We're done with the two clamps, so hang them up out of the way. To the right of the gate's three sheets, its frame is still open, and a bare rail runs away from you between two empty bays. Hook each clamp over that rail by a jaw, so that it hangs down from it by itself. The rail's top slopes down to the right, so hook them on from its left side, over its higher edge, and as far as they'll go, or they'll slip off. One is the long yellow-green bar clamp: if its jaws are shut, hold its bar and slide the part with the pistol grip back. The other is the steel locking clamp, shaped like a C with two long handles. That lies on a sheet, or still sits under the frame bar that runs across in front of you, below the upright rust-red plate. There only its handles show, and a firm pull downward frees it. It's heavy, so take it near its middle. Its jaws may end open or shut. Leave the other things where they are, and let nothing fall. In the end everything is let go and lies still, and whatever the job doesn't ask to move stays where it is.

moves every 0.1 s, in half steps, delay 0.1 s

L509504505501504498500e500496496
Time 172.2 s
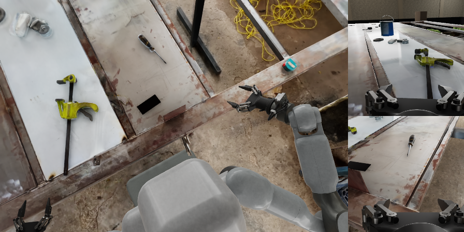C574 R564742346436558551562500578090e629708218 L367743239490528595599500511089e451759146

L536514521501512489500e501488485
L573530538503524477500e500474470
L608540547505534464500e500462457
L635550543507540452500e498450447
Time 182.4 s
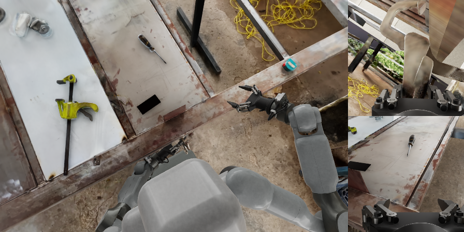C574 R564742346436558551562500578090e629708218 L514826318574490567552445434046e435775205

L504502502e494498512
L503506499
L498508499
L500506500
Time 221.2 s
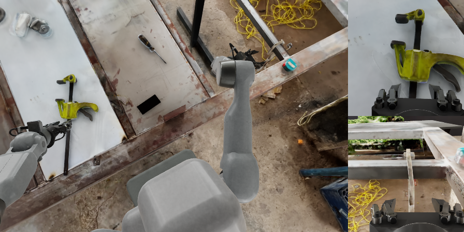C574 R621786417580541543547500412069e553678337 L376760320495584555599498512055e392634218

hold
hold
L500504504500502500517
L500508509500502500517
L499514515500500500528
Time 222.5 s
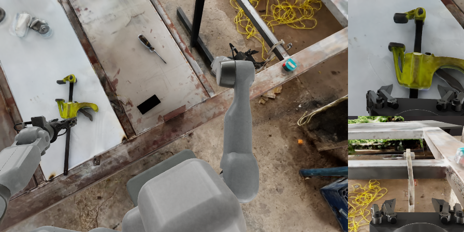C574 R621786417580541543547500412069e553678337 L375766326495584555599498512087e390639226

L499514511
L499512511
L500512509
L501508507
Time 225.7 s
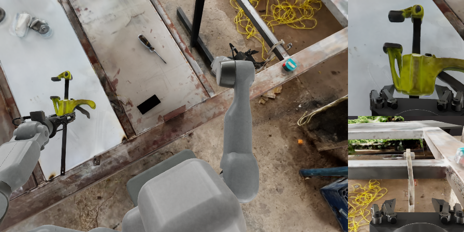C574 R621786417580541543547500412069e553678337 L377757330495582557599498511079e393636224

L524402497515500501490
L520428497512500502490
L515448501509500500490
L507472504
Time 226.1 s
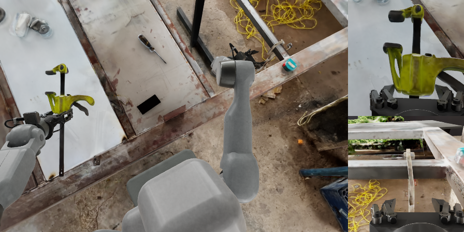C574 R621786417580541543547500412069e553678337 L381743328495578562599498511079e395630214

L502484505
L501490507
L501490507
L501490507
L501490507
L501490507
L500492504
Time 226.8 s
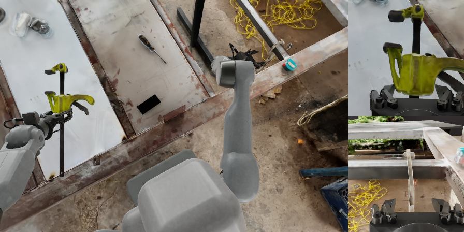C574 R621786417580541543547500412069e553678337 L381742329495578563599498511079e396629213

L499494502
L499498502
hold
hold
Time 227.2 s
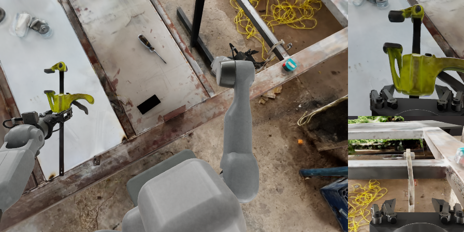C574 R621786417580541543547500412069e553678337 L381741329494577563599498511079e395629212

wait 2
L506498501501502498490e499500497
L521490504504508493490e492504489
L539478507509514487490e483512476
L555462506516520479490e477518461
L572450501518528473490e473524452
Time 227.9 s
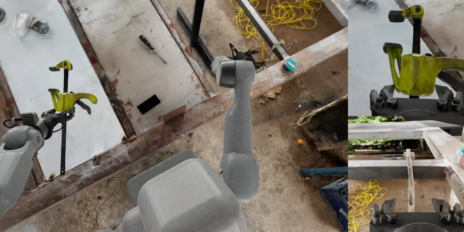C574 R621786417580541543547500412069e553678337 L388737330508573568599488501079e392632208

L579440491519534472490e470530449
L582428482520536470490e469534443
L579420469522536471490e471538440
L575418456522538471490e472542440
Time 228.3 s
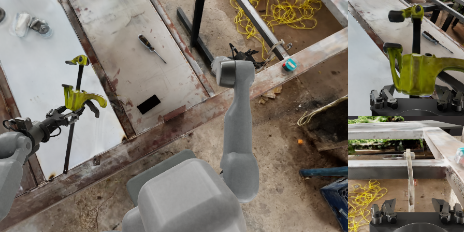C574 R621786417580541543547500412069e553678337 L406724326541558570591469472079e387638197

L570422444521538473490e475544444
L559428438521536477490e478544448
L548436437516532481490e481540454
L537448442513528484490e485536463
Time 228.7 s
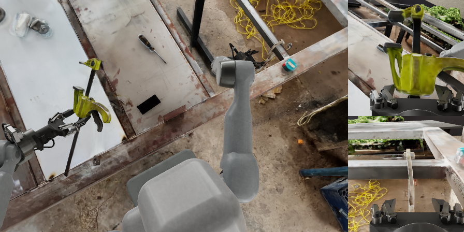C574 R621786417580541543547500412069e553678337 L419710313568540562574461445079e382646187

L526460455511520488490e492528473
L514476473506512492490e495516484
L506490488502506496490e499506493
L504498497
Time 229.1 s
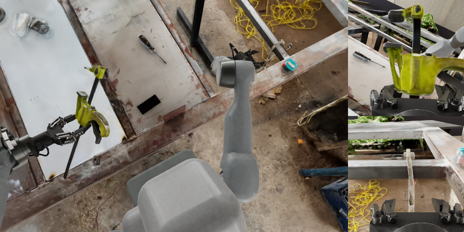C574 R621786417580541543547500412069e553678337 L422705307576533556565460435079e380651183

hold
L504500497
L504498497
L504498497
L504498497
L503498499
hold
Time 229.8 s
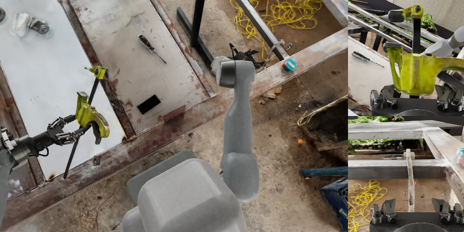C574 R621786417580541543547500412069e553677337 L422705307576533556565460435079e380651183

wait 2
R491502500501500503500e503494499
R467508494496500512500e506478497
R429514490489500526500e514454490
R383512486484498539500e523432482
R339498484481494549500e532414474
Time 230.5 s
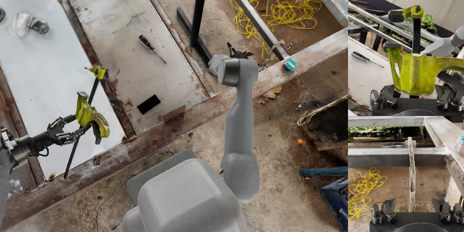C574 R608790414572557539547501412069e556669335 L422705307576533556565460435079e380651183

R295478479478486556500e542402463
R256444474477476562500e552396453
R231404462477466562500e558394440
R219358446480454560500e566398429
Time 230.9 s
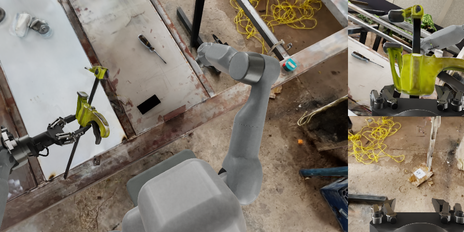C574 R562783406536587533559505420069e564653327 L422705307576533556565460435079e380651183

R330396468493470535500e545440453
R339374454495464531500e547446448
R308338405490444536500e564440429
R352360443501460528500e547452444
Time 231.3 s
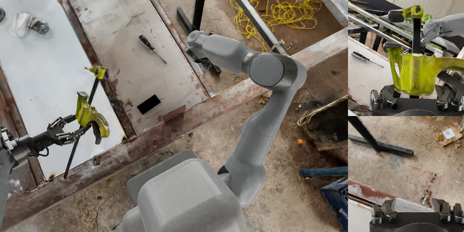C574 R522757393501595530579517441069e575639316 L422705307576533556565460435079e380651183

R379354430505458521500e548462442
R375332381504438518500e562462429
R366288363514428521500e572460409
R409312367519434512500e568472416
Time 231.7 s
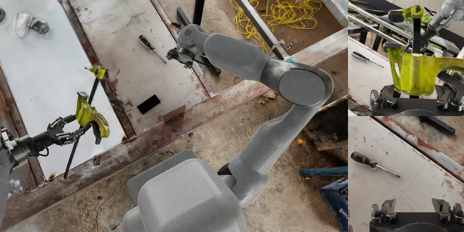C574 R498725372477593528592530477069e586631303 L422705307576533556565460435079e380651183

R446348379522444505500e560484428
R469382400522454500500e549492440
R483416424518466500500e537496454
R494450456512480499500e521500473
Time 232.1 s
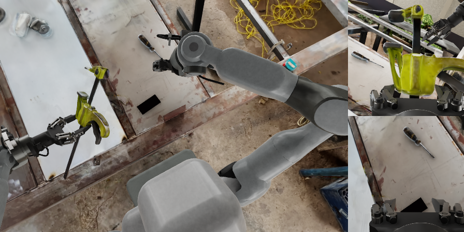C574 R490703353467589530594532510069e595628291 L422705307576533556565460435079e380651183

R499478484505492498500e510500489
R499494497
hold
hold
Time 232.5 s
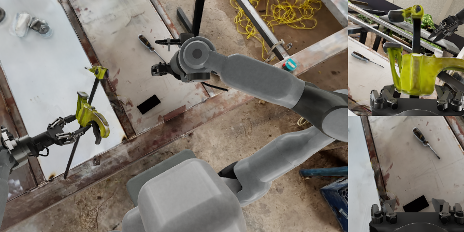C574 R489699349465588531594531517069e597629290 L422705307576533556565460435079e380651183

hold
R475498487498496508500e499504506
R410494448490484524500e492508523
R342482397479472541500e481514544
R312464359471466552500e474522559
R323444347469466556500e476526560
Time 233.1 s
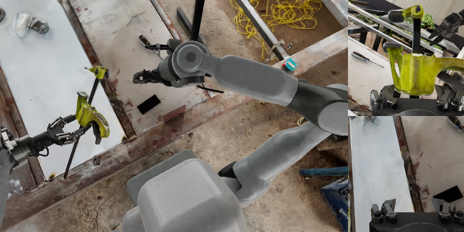C574 R461693331438578512578558526069e595631295 L422705307576533556565460435079e380651183

R364436364471470548500e479526550
R419452408480480530500e484518535
R470482462492492511500e493510517
R494498490
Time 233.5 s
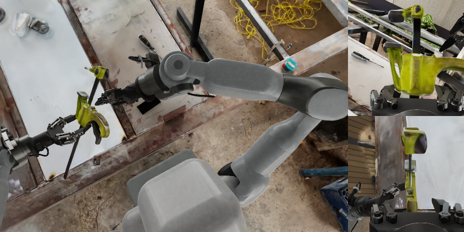C574 R442684312421561492558577526069e591634302 L422705307576533556565460435079e380651183

hold
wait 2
R491508500
R480516499
R486514497
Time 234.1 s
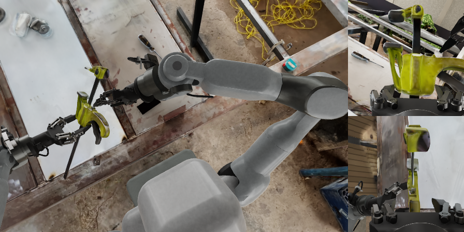C574 R441685312421561492558578526069e590634303 L422705307576533556565460435079e380651183

R486514497500500500496
R481516497
R478522495
R476522494
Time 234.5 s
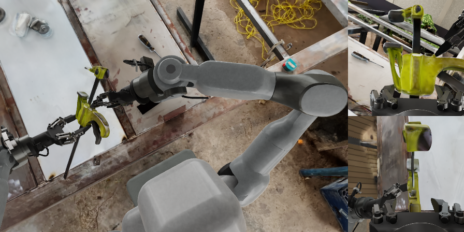C574 R437688312421561493557578525066e587633304 L422705307576533556565460435079e380651183

R478518495
R479518496501500498494
R480516499500500500494
R481516497
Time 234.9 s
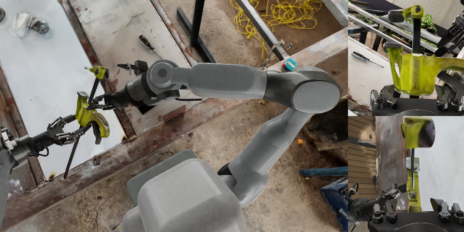C574 R433691311421561493558578525062e582631306 L422705307576533556565460435079e380651183

R482514500e477486497
R483512498e476484494
R487514500
R491508500
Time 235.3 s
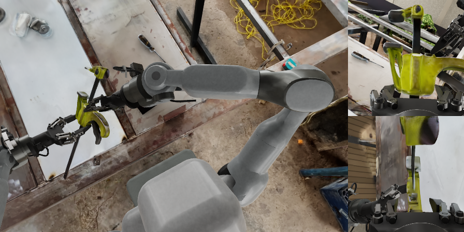C574 R430694310421561492557578525061e579630306 L422705307576533556565460435079e380651183

R493508501
R490508502
R490510502
R490508502e483488493
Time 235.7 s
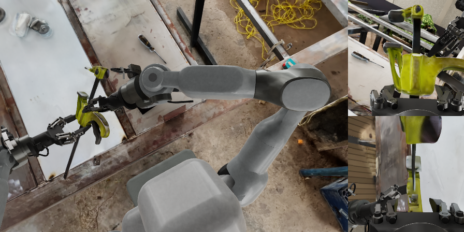C574 R428695310421561492557578525061e576629306 L422705307576533556565460435079e380651183

R491506500e484486492
R493506501
R493506501
R492506503
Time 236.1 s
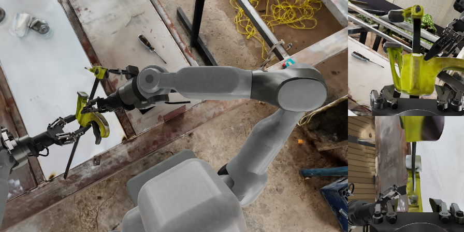C574 R426696310421561492557578525061e574628306 L422705307576533556565460435079e380651183

R492508503
R493506501
R493506501e487488491
R493506501e485486490
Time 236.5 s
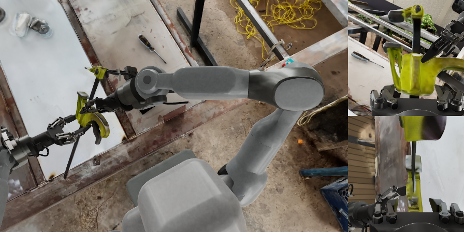C574 R425698310421561492557578525061e572627306 L422705307576533556565460435079e380651183

R493506501
R493504501
R495502502
R496502503500500500460
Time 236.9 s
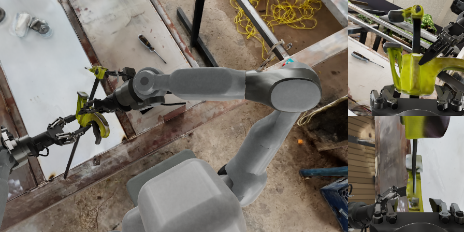C574 R424699310421561492558578526061e571626305 L422705307576533556565460435079e380651183

R499500502500500500460
R499500502500500500460
R500500500500500500469
R498498499500500500473
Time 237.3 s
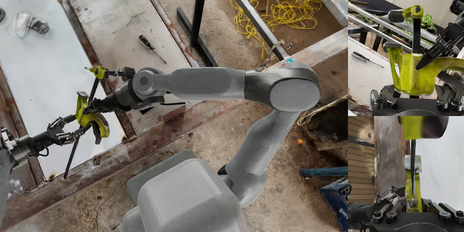C574 R424699310421561492558578525028e570626305 L422705307576533556565460435079e380651183

R498498499500500500473
R500498500500500500473
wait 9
L500500500500500500514
hold
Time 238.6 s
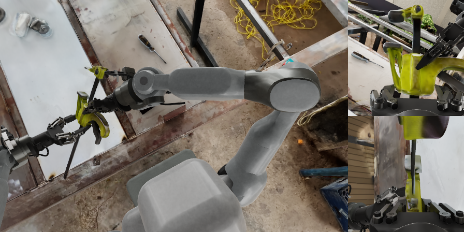C574 R424699310421561492558577525028e570626305 L422705307576533556565460435079e380651183

hold
L497506501499498502495
L497506501499498502492
L498504499500500500494
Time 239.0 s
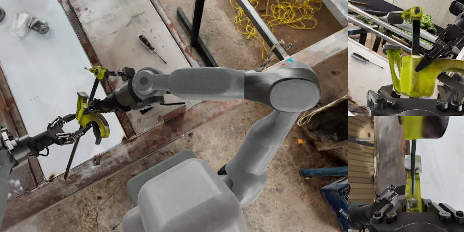C574 R424699310421561492558577525028e570626305 L423704307576533556565460435082e380651183

L498504499
hold
hold
hold
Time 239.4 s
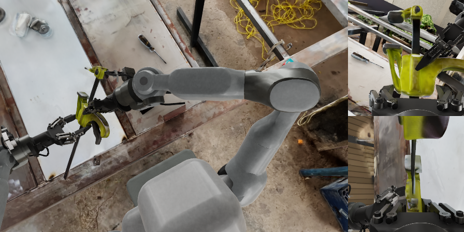C574 R424699310421561492558577525028e570626305 L423704307576532556565460435081e380651182

L493496496500500500508
L489492492500500500508
L468476479500498500506
L454464467
L439448461
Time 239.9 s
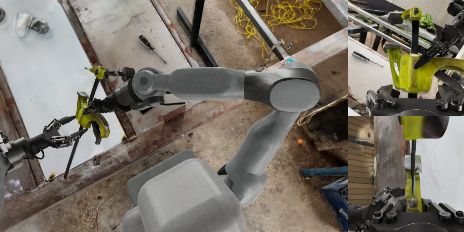C574 R424699310421561492558577525028e570626305 L418701303576533556565460436088e381652179

L435438460
L444446469
L458460476
L480480487
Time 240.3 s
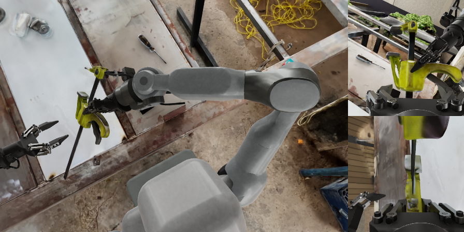C574 R424699310421561492558577525028e570626305 L407691295576533556565460436088e382653173

L492492498
hold
hold
R498490539497510505490e507508508
R502466652493536517490e530532525
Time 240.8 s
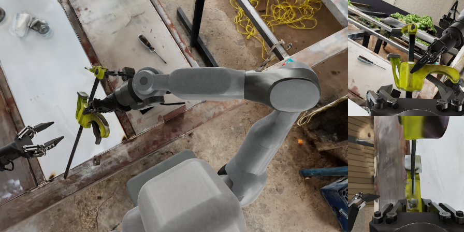C574 R424698311421561493558578525028e571627305 L406690295576533557565460436088e383653172

R540452805487572529490e562566546
R543472734489554521490e549552532
R610502794485570524490e564570533
R580510688490546515490e543550522
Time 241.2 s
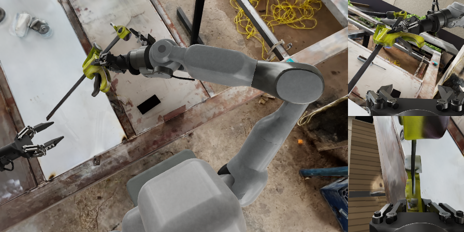C574 R432691361415546524547588497028e581637311 L406690295576533557565460436088e383653172

R697552824485582517490e569582527
R637546696487552511490e545556517
R780606797484588510490e570586512
R688580672488554505490e545558508
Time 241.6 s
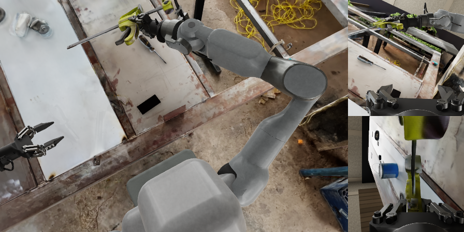C574 R461698407429543555533590473028e591648315 L406690295576532557565460436088e383653172

R826646726485584503490e565582500
R710602625490550502490e541552499
R817654631486570497490e555570490
R690600563490540497490e533542493
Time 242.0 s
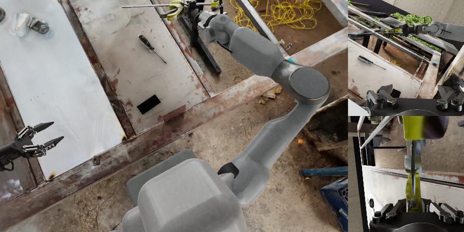C574 R517722444462547580513588454028e602662315 L406690295576532557565460436088e383653172

R743622557488550494490e538550488
R678594525491536495490e528538490
R621560515496524495490e518524491
R522520498
